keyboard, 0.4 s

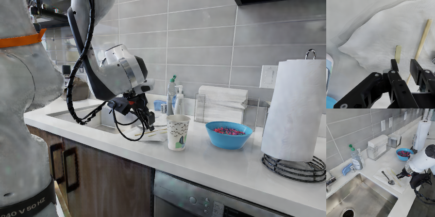R -49 252 755, 34 90 27, -59 -2 81, 25. Camera 294, 1 22 98, 100 -3 0

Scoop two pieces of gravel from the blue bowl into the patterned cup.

> d36 r46 s10 k9 q6 j6 x15
